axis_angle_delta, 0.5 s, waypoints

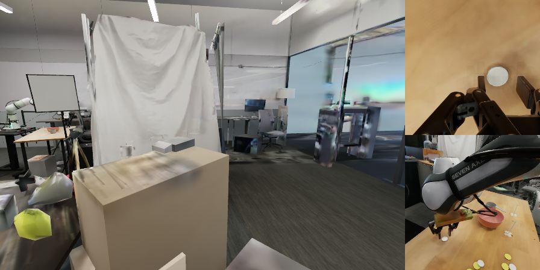R 726 215 28, 1 1 -100, 31 95 1, 40. Camera 2899 -3476 615, 7 98 -20, 100 -7 0

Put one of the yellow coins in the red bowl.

position: -13.4 -7.6 3.1; rotation: -0.11 0.13 -0.99 5.6; gripper: 4.0
